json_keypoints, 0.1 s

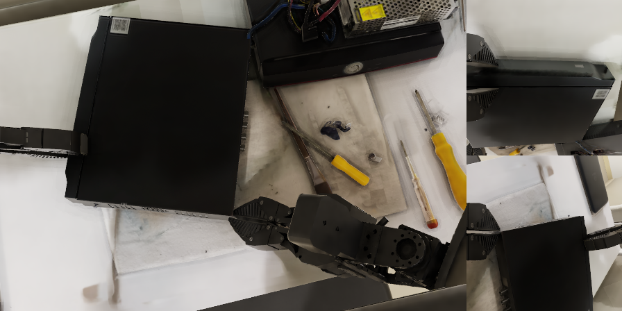R 233 -9 39, 35 64 -69, 87 -49 -2, 3. L 375 189 49, -5 -69 -72, -22 -70 68, 30. Camera 149 23 783, 22 -5 -97, -22 -98 0
{"right": {"points": [191.2, -85.5, 121.7, 222.8, -3.4, 39.3, 242.8, -14.7, 38.9]}, "left": {"points": [381.1, 271.5, 136.0, 369.2, 171.6, 66.1, 379.9, 206.3, 32.2]}}

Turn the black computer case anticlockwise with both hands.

{"right": {"points": [193.0, -84.8, 122.1, 225.4, -2.6, 40.3, 242.9, -12.3, 39.9]}, "left": {"points": [377.2, 271.6, 134.3, 366.2, 177.3, 58.9, 373.5, 201.2, 35.7]}}
